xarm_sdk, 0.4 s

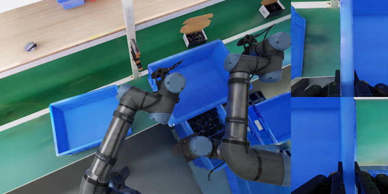R 344 -640 412, 25 0 -97, 1 -100 0, 18. L 347 -176 412, 25 0 -97, 0 -100 0, 18. Camera 91 20 1270, 29 -12 -95, -39 -92 0
right.set_servo_cartesian([344.2, -640.3, 412.4, 180.0, -14.4, 0.4])
right.set_gripper_position(170)
left.set_servo_cartesian([347.1, -176.3, 412.3, 179.9, -14.3, 0.3])
left.set_gripper_position(170)

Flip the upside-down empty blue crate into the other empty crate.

right.set_servo_cartesian([343.2, -612.1, 411.4, 180.0, -14.3, 0.4])
right.set_gripper_position(0)
left.set_servo_cartesian([346.1, -147.5, 413.1, 179.7, -14.3, 0.3])
left.set_gripper_position(1)
